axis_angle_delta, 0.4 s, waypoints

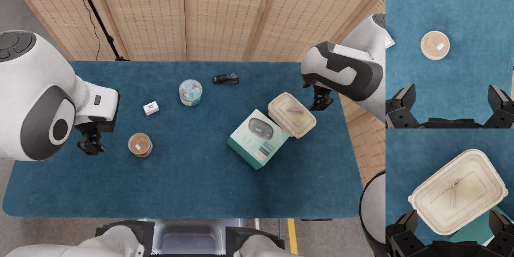R 542 -398 185, 0 0 -100, -100 -7 0, 85. L 325 248 302, -2 -1 -100, -100 -1 2, 85. Camera 146 -2 849, 35 2 -94, 6 -100 1

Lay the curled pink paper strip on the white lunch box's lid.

right position: 0.2 -0.2 0.2; rotation: -0.36 0.93 0.07 0.6
